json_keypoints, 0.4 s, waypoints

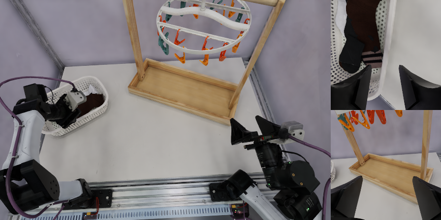R 152 -284 351, 98 13 18, 16 -97 -17, 86. L 315 369 161, 53 -25 -81, -74 -61 -29, 46. Camera -126 -29 888, 52 -1 -85, -5 -100 -2
{"right": {"points": [35.4, -300.6, 329.5, 143.7, -233.1, 359.7, 161.1, -335.9, 341.7]}, "left": {"points": [252.1, 399.4, 258.3, 291.1, 348.4, 151.6, 339.9, 389.2, 170.6]}}

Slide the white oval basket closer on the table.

{"left": {"points": [276.9, 442.9, 225.4, 301.3, 371.1, 126.9, 356.7, 403.7, 138.4]}}
